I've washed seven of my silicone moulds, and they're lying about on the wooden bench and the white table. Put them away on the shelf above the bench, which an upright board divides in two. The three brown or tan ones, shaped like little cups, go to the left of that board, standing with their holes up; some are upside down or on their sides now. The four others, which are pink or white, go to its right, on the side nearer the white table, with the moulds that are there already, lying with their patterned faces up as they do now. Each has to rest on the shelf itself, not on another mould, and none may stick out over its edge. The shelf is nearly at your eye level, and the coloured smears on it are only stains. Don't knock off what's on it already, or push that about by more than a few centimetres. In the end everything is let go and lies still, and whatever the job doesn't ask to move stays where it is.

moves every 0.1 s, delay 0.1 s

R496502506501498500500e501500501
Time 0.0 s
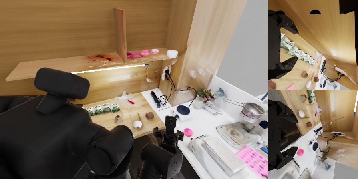C535 R553666377515557581598498483108e493655266 L396672445553559561576497436108e343655329

R485508522502492501500e505502504
R468518540503485502500e510503509
R452525553504479502500e513504512
R436532555503475502500e515504514
R428535549502475501500e515503514
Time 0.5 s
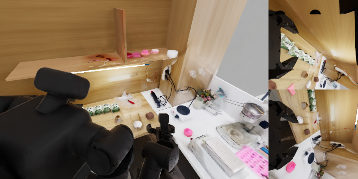C535 R535674397492552585599499510108e496656269 L396672445553559561576497436108e343655329

R428534538502476501500e513503512
R437530524501480501500e510502510
R460521512500488501500e507501506
R482509505500495501500e504500503
R496502502
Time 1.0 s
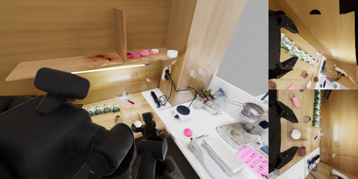C535 R511686408468550581593500537108e501657273 L396672445553559561576497436108e343655329

hold
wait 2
R499502502500499500484
R498504503500499500484
R498505504500500500487
R498504503500500500493
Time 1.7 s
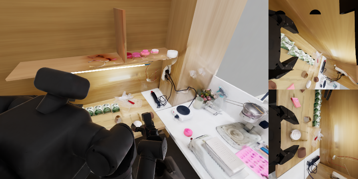C535 R510687409467550580593500538093e502657274 L396672445553559561576497436108e343655329

R498504504e509498500
R498505505e510498500
R498506504
R498504503
R499504503
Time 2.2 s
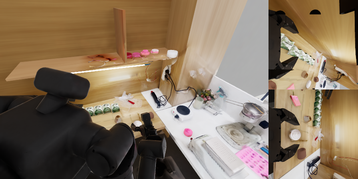C535 R509690411467550580593500538092e504656275 L396672445553559561576497436108e343655329

R499504504
R498505505
R498504504
R498504504e506499501
R498504504e507498501
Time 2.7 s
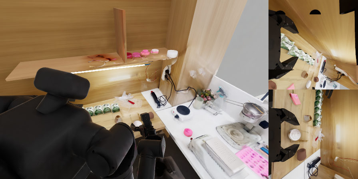C535 R508691413467550580593500538092e504657276 L396672445553559561576497436108e343655329

R498505504
R498504503
R499504503
R499505504
R498506505
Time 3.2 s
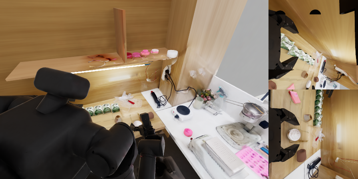C535 R508694415467550580593500538092e506657277 L396672445553559561576497436108e343655329

R498504504
R498504503
R499505503
R498506503e504499501
R499506502e505499501
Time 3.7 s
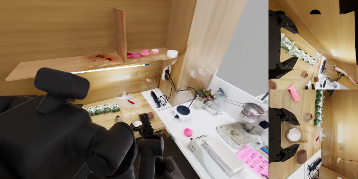C535 R507696416467550580593500538092e506657279 L396672445553559561576497436108e343655329

R499507500
R500505500
R500505500
R500506501
R500505500
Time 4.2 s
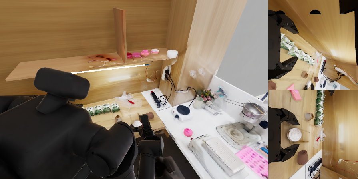C535 R507699417467550580593500538092e507657279 L396672445553559561576497436108e343655329

R500505500
R499506500
R499506500
R500509499
R500500500500500500500
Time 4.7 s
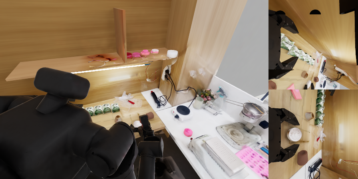C535 R507699417467548581592499538092e507657279 L396672445553559561576497436108e343655329

R500500500
hold
hold
hold
R501496497
R501492495498501500500
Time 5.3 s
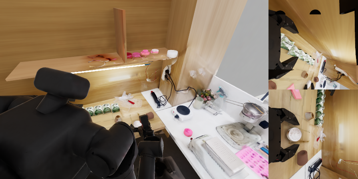C535 R507699417467549581592500538093e507657279 L396672445553559561576497436108e343655329

R501493496499500500460
R500495499501500500460
R501499499500500500460
R501500499500500500460
R501500500500500500460
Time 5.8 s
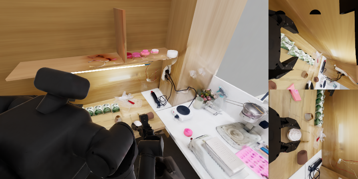C535 R507698416467550580593500538059e507657278 L396672445553559561576497436108e343655329

R501499500500500500460
R501499500500500500460
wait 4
R500483500
R500466500
R504447503
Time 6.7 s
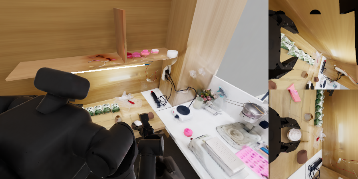C535 R507692416467551580593501538059e509656280 L396672445553559561576497436108e343655329

R509441505501499499490
R518438509502498499490
R523440511502497499490
R529442512502498499490
R530442513502498499490
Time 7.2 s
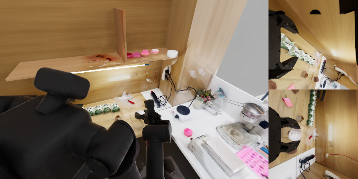C535 R515665418464551578591502541059e520653289 L396672445553559561576497436108e343655329

R530443514502497498490
R529442516502497498490
R528443518
R526443520501498499490
R522443522501497499490
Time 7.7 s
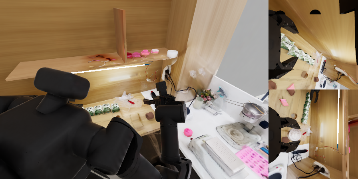C535 R527641424461550577589501545059e535644304 L396672445553559561576497436108e343655329

R521444523501497499490
R518444524501497500490
R518445525501497500490
R516445527501497499490
R515446528
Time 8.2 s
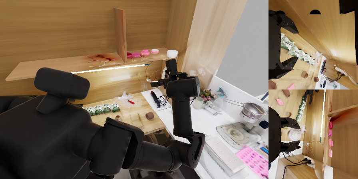C535 R537612437456550574586501551059e547622324 L396672445553559561576497436108e343655329

R514445529501498499490
R513445529501497499490
R514445530501497499490
R512446530501497500490
R512446529500497500490
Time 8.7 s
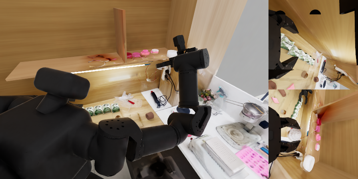C535 R545586451452550573583500555059e549598338 L396672445553559561576497436108e343655329

R512446529500497500490
R506465518
R501487506
hold
R498502501
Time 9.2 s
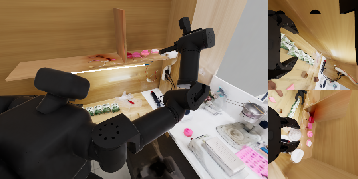C535 R548572458450549572582500557059e544580347 L396672445553559561576497436108e343655329

R498501501
R498501501
hold
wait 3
R492503512
R483507524
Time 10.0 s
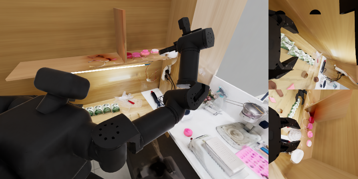C535 R547573459450549571582500557059e544580348 L396672445553559561576497436108e343655329

R484506520
R485506519
R485507525
R479508527
R486505518
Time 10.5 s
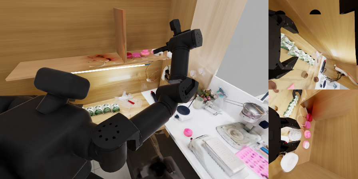C535 R539576471450550571582500557059e537579355 L396672445553559561576497436108e343655329

R490508513
R493511512
R492513511
R495511509
R496508507
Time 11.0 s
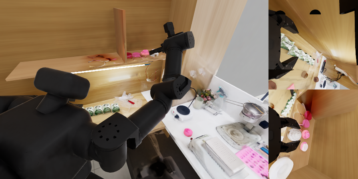C535 R533581478450550571582499558059e532579359 L396672445553559561576497436108e343655329

R497507506
R497506505
R498505504
R498505504
R498505504
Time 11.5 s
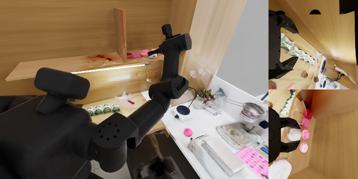C535 R532584480450550571582499557059e531580360 L396672445553559561576497436108e343655329

R498505504
R500503502
hold
hold
hold
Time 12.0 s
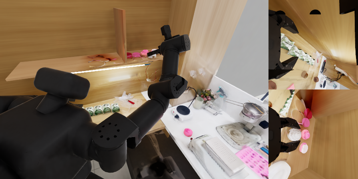C535 R531585481450550571582500558059e530580361 L396672445553559561576497436108e343655329

R501500500500500500514
R501500500500500500514
R500500500500500500512
R500499500500500500506
hold
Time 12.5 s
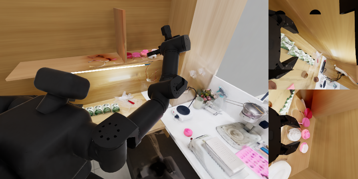C535 R531585481450550571582500557071e531580360 L396672445553559561576497436108e343655329

hold
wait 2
R506493490
R513485480
R523477471
R527473466
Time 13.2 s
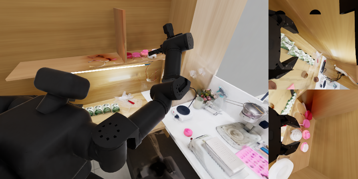C535 R535580474450550571582500558071e534580357 L396672445553559561576497436108e343655329

R527469463500501499518
R525470463500501499518
R524470462501500499514
R524471461501500499506
R524471461
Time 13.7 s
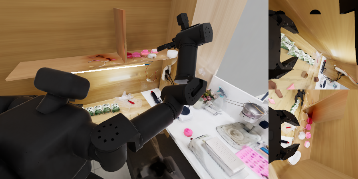C535 R547565455449550570581500558089e543575348 L396672445553559561576497436108e343655329

R524471462
R515482477
R507494493
hold
hold
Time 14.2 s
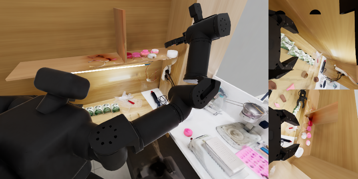C535 R553558445450550571582499558089e547572342 L396672445553559561576497436108e343655329

hold
R502505501499501498500e500501500
R506515505498501492500e501504500
R512529510497501484500e502508499
R517543514496500476500e504513498
R518556516495497470500e505517497
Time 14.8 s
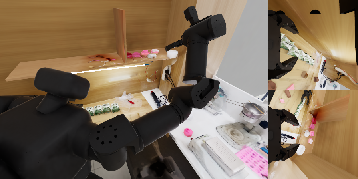C535 R557567449463561570580483557089e547575341 L396672445553559561576497436108e343655329

R515567517493494466500e506520496
R511578515491490463500e506523495
R503587512490485462500e507525493
R493597507488480464500e507526491
R483607498487475467500e507526490
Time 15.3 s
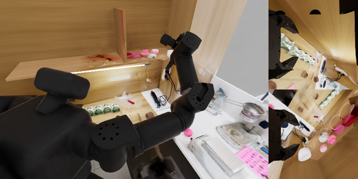C535 R561600456494581558548451573089e550584339 L396672445553559561576497436108e343655329

R474613488485471471500e507526488
R467617476484469475500e506525488
R460614465484468481500e505523487
R458607454484469487500e505521486
R462594449485473491500e504517487
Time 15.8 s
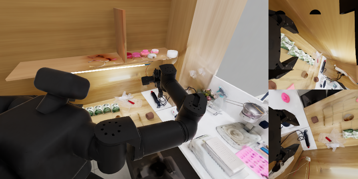C535 R543659445508593537474466591089e553596334 L396672445553559561576497436108e343655329

R467577449487477494500e503514489
R474556457490483497500e502510491
R484533473494490499500e501506494
R494513489497496500500e501502498
R499503497
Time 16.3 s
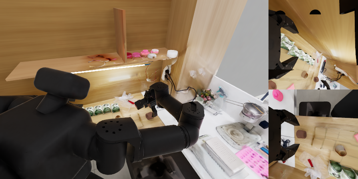C535 R532683429506597525450481585089e554601330 L396672445553559561576497436108e343655329

hold
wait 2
R500512502500505500492
R500521504501510500492
R497519502500507501494
R496516501
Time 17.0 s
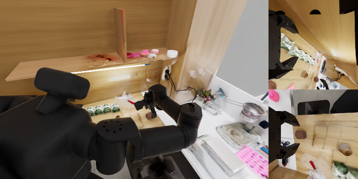C535 R533688430508597524457481588083e553603331 L396672445553559561576497436108e343655329

R499514504
R500516502500501500500
R500513502
R500511502
R500508502
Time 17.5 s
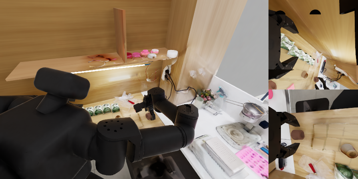C535 R532694431507597525459481589082e551606333 L396672445553559561576497436108e343655329

R500508501500501500500
R500508501
R500508501
R499506501
R499504500500500500460
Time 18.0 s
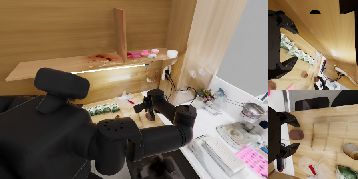C535 R533697432508597524460481590082e550607334 L396672445553559561576497436108e343655329

R499502500500500500460
R500501500500500500460
R500501500500500500460
R500501500499500500460
R500501500499500500460
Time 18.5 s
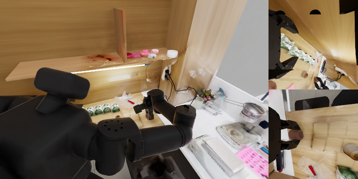C535 R533697432508597524460481590045e550607334 L396672445553559561576497436108e343655329

R500501500500500500460
hold
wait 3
R500484500
R500467500502500501490
R496448503504501504490
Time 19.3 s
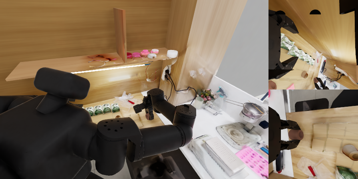C535 R532695431507597523460482590045e551606333 L396672445553559561576497436108e343655329

R492440502504502506490
R480441501504504510490
R471444499503506514490
R464449497503507516490
R463451497503508517490
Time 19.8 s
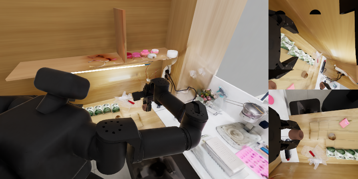C535 R522669430492596527471472592045e555599327 L396672445553559561576497436108e343655329

R461453495503508517490
R462453496503508517490
R461453495503508517490
R462453495503509517490
R461454494503508517490
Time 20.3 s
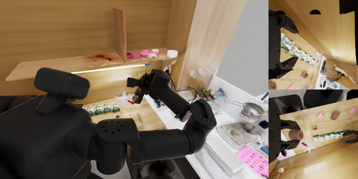C535 R500645427465587534500464593045e557597323 L396672445553559561576497436108e343655329

R461454494503508517490
R461454494503508517490
R461453494503508517490
R461454494502508517490
R460453494503508517490
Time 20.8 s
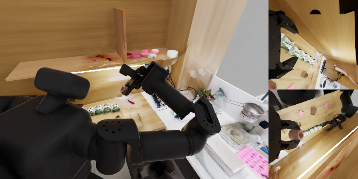C535 R482625424447574542524465591045e557596323 L396672445553559561576497436108e343655329

R460453494503508517490
R460454492503507517490
R460453493503507517490
R460453493503508517490
R460452493503508518490
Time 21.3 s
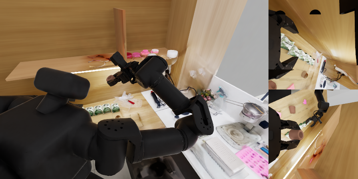C535 R460600421435551556551475582045e553599332 L396672445553559561576497436108e343655329

R460453492503507518490
R461453493502507518490
R461453493502508518490
R458455497502508517490
R454461499502506516490
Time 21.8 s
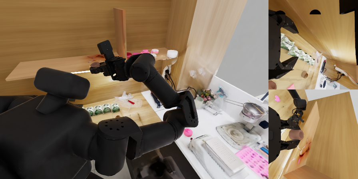C535 R443579419432529567567490573045e545602343 L396672445553559561576497436108e343655329

R458476506502504511490
R463488511501502507490
R466492516500502505490
R479495510500501503490
R481501513
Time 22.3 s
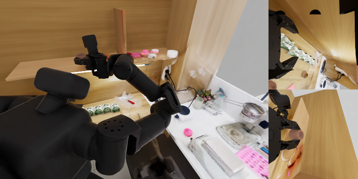C535 R425570424433517572573500568045e533602357 L396672445553559561576497436108e343655329

R480504522
R475507523
R482504516
R487507512
R490509511e499498501
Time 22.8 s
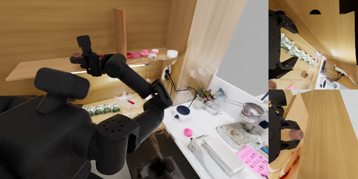C535 R416572433433517572573500568045e526602362 L396672445553559561576497436108e343655329

R490512509e501497500
R494510508
R496507507
R496504506
R495504504
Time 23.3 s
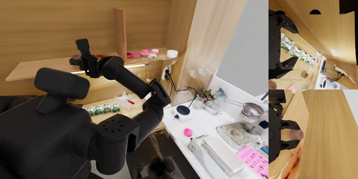C535 R412577437433517572573500568045e525602363 L396672445553559561576497436108e343655329

R496504504e503494499
R496504503e504493499
R498504505
R499502504
hold
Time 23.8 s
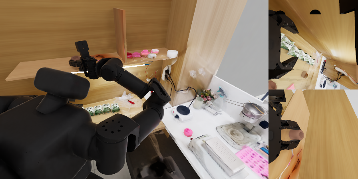C535 R410580439433517572573500568045e525601363 L396672445553559561576497436108e343655329

hold
hold
hold
R499499500500500501529
R499499500500500500529
R500500500500500500526
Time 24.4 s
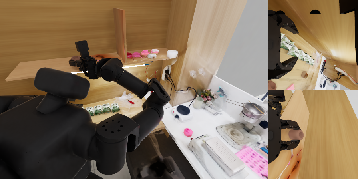C535 R410579439433516572573500568053e525601363 L396672445553559561576497436108e343655329

R500500500500500500513
hold
hold
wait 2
R510492490
R519484480
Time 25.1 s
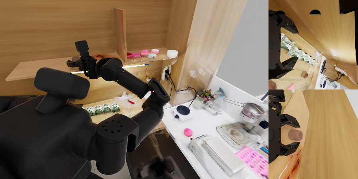C535 R410579438432517572573501568073e527600362 L396672445553559561576497436108e343655329

R529473472
R533469466
R534467464502501500516
R532467463502501500516
R530467462502500500513e529475473
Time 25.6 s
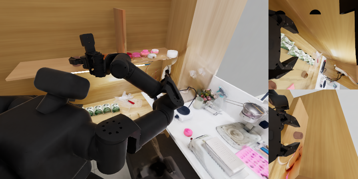C535 R424568423433517572573502568080e537595355 L396672445553559561576497436108e343655329

R529466461502500500506e528473470
R529466461
R529466461
R518478478
R507490494503501499500
